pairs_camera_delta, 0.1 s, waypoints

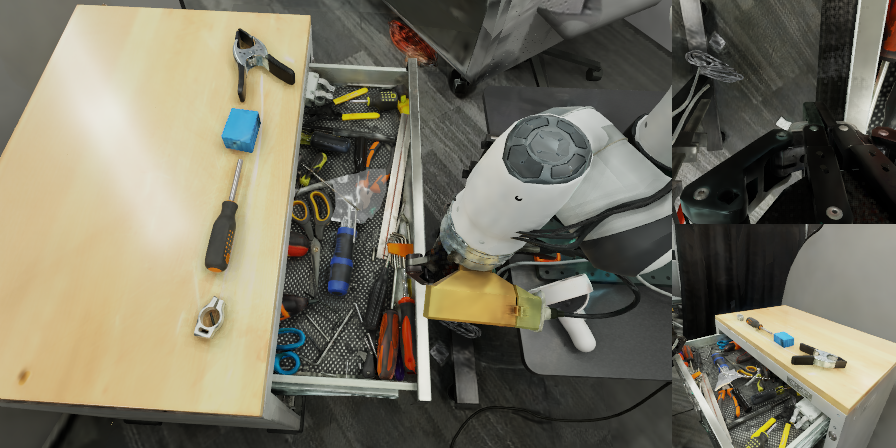R 155 94 663, -6 45 89, -100 -9 -3, 0. Camera 559, 1 -45 -89

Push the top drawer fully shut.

position x=-11 y=-2 z=+3 rotation rx=+0.3 ry=+0.1 rz=-0.5 grip=-1
